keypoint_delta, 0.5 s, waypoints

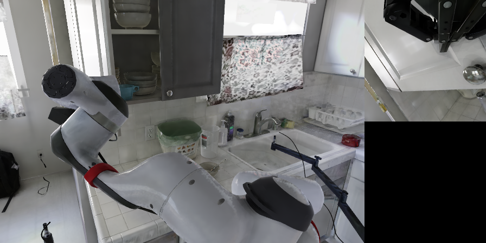R -266 217 776, -9 40 91, 87 48 -13, 0. Camera 995, 0 34 94, 100 0 0

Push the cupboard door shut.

R567491544485508493486506496
